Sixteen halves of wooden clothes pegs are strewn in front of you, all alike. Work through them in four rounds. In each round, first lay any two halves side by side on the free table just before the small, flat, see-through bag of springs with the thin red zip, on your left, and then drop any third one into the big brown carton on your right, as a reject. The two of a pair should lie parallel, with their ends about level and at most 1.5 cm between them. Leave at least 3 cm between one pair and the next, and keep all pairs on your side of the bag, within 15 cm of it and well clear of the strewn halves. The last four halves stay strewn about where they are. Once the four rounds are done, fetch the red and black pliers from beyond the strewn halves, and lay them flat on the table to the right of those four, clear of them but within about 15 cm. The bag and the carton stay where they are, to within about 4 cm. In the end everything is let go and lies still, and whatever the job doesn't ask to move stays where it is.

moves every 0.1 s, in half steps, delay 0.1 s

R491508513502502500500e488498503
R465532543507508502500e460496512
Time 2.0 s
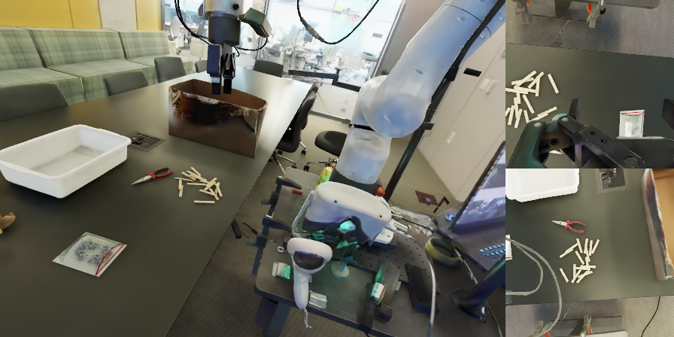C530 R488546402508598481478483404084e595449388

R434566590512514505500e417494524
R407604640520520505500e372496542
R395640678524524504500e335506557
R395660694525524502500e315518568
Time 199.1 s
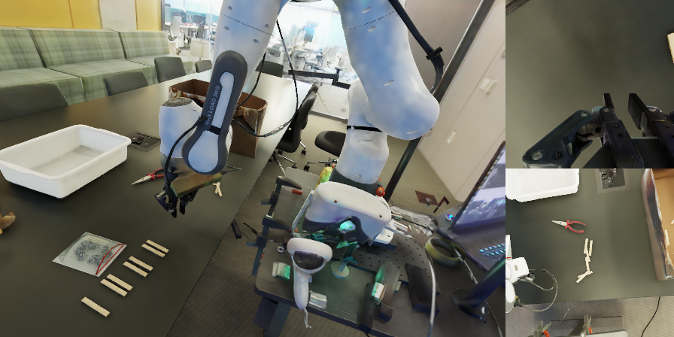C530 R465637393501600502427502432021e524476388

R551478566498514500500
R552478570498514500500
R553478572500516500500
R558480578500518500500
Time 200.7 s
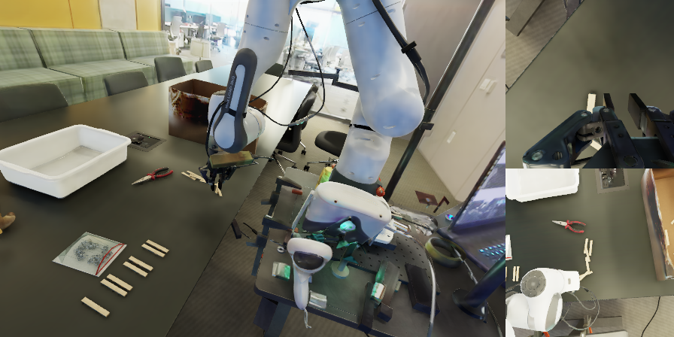C530 R489638433501600502410502457021e530473409

R525500527499506502500
R522506523499506502500
R519510518498506500500
R518514514500506500500
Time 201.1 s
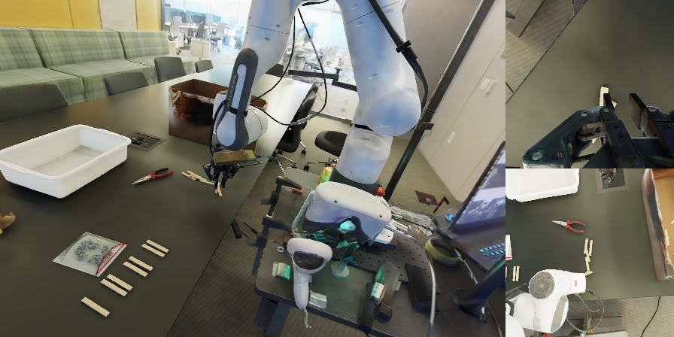C530 R492639437501600502408501460021e530473412

R513512511
R508514508
R506516507500504500500
R504514507
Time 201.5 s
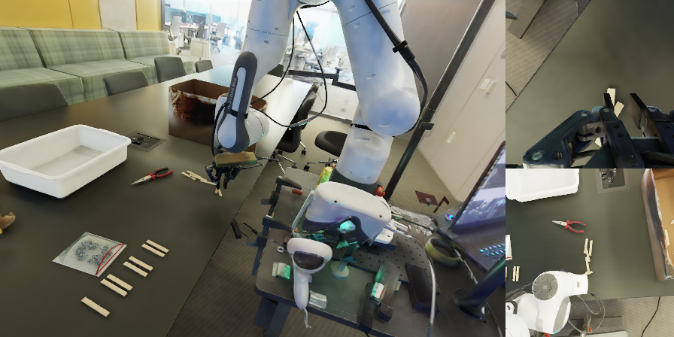C530 R494641438501600502408502462021e530475413

R502514508
R502512508
R502508508
R502506508
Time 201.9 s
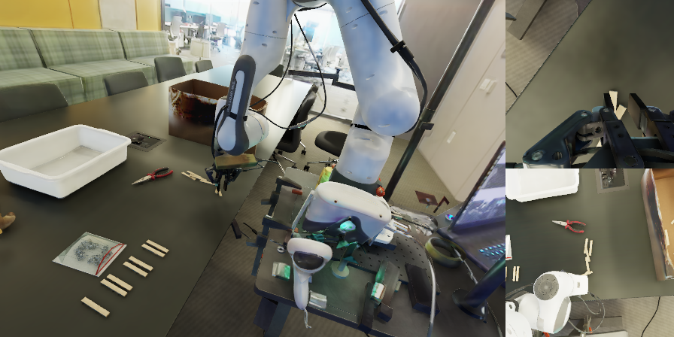C530 R494643438501600502407502462021e528476414

R502502508
R500500508
R500500508
R502500508
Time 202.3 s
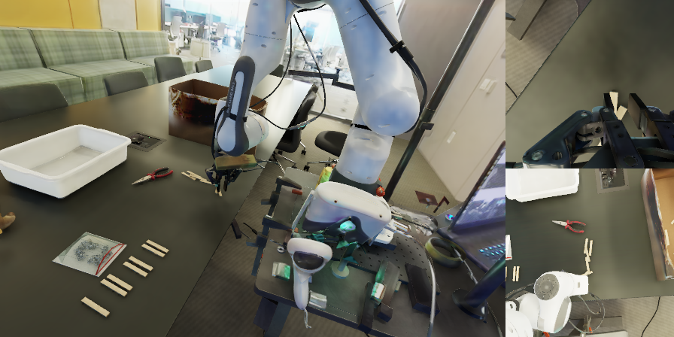C530 R494643438501600502407502463021e528477414

R501500506
R501500504
hold
hold
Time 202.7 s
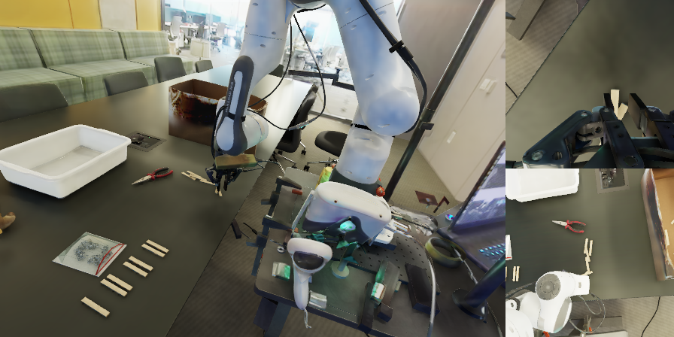C530 R494643439501600502407502464021e528477414

hold
hold
R502512500
R502522500
R500522500
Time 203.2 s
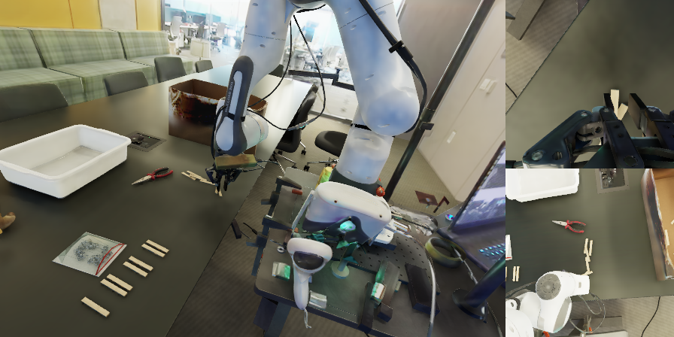C530 R494643439501600501407502463021e528477414

R500524502
R499524502
R499522502
R499520502
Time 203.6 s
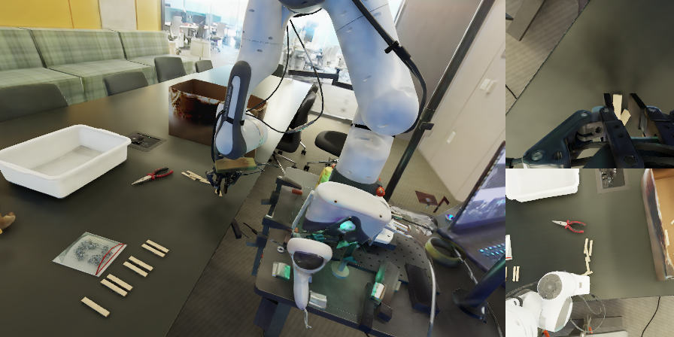C530 R494647439501600501407502463021e526480416

R499516502
R496516501
R496512501
R496510501
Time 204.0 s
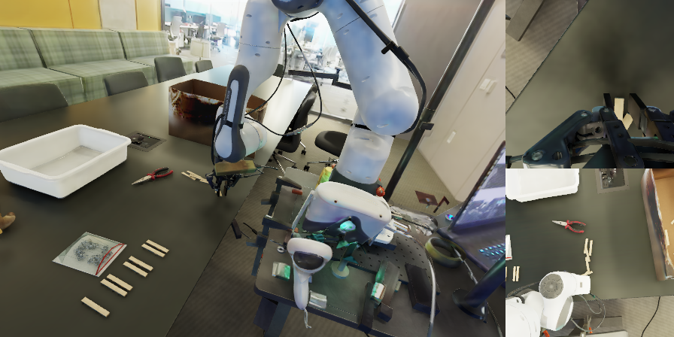C530 R494649439501600501407502463021e525482417

R499508502
R499506502
R500504502
hold
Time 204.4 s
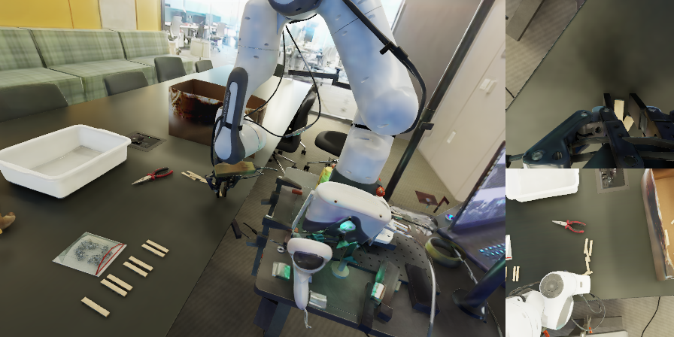C530 R494650439501600501407502463021e524483417

hold
hold
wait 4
R500502500500500500480
R500502500500500500480
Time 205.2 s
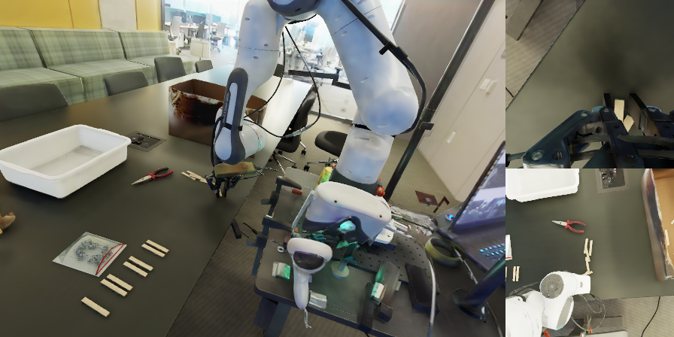C530 R494651439501600502407502463019e524483417

R500502500500500500483
R500500500500500500491
R500492500500500500491
R500484500500500500491
R500468500
R500454500
R500442500
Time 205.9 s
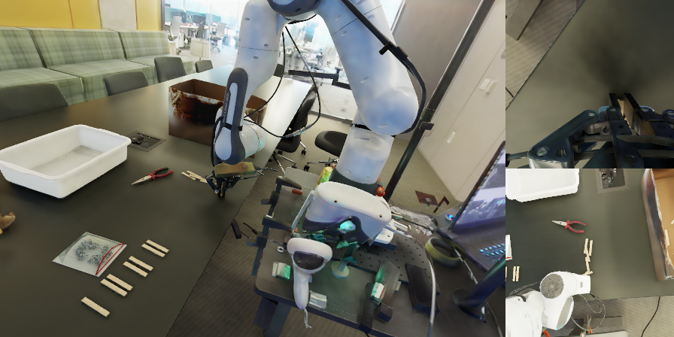C530 R494650439501600502407501463009e524483417

R505436497
R513440495
R517444492
R518456491
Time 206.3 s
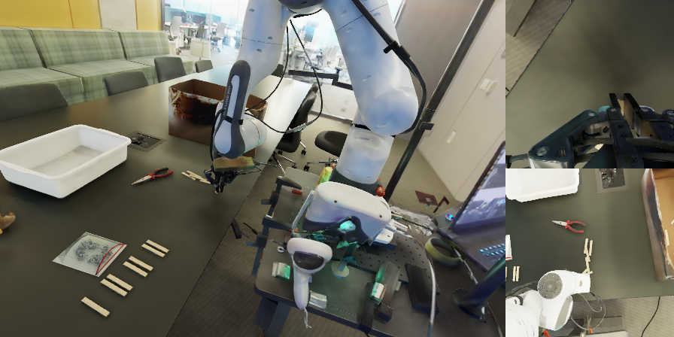C530 R492645440499600502407500464009e527479416

R518466489
R518474489
R518480489
R517482492
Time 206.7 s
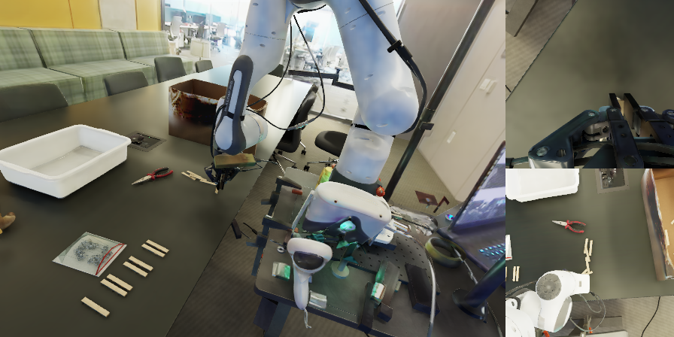C530 R492642440499600502407500463009e528477415

R517482492
R511482493
R507484494
R503490497
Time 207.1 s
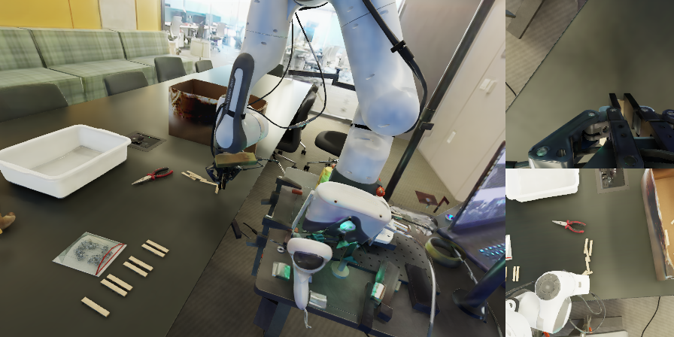C530 R494641439501600502407501463009e529475414

R502496500
hold
R500506502
R498506500
